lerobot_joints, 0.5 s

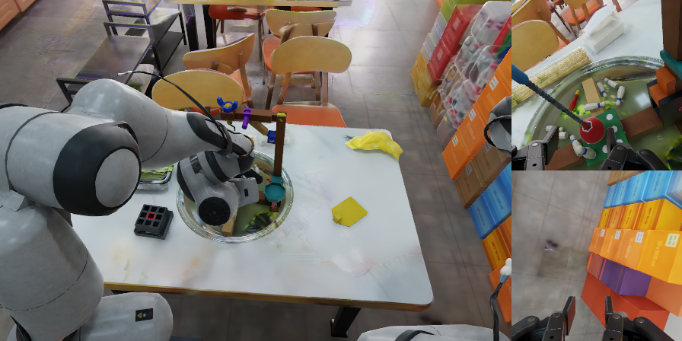R joints 6 -23 -32 -130 -42 121 -24, 413 -620 383, 8 -48 -87, 27 -83 48, 37. L joints 14 9 -32 -144 138 154 -116, 520 119 109, 76 0 -65, -36 -83 -42, 57. Camera -120 -2 952, 63 5 -78, 8 -100 0
{"right_j1.pos": 5.5, "right_j2.pos": -23.2, "right_j3.pos": -32.4, "right_j4.pos": -129.7, "right_j5.pos": -42.4, "right_j6.pos": 120.6, "right_j7.pos": -24.2, "right_grip.pos": 41, "left_j1.pos": 13.9, "left_j2.pos": 9.2, "left_j3.pos": -32.3, "left_j4.pos": -143.9, "left_j5.pos": 138.0, "left_j6.pos": 153.7, "left_j7.pos": -115.9, "left_grip.pos": 64}

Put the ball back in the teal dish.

{"right_j1.pos": 5.5, "right_j2.pos": -23.2, "right_j3.pos": -32.4, "right_j4.pos": -129.7, "right_j5.pos": -42.4, "right_j6.pos": 120.6, "right_j7.pos": -24.2, "right_grip.pos": 41, "left_j1.pos": 13.8, "left_j2.pos": 12.7, "left_j3.pos": -31.4, "left_j4.pos": -142.3, "left_j5.pos": 138.9, "left_j6.pos": 153.0, "left_j7.pos": -113.9, "left_grip.pos": 65}
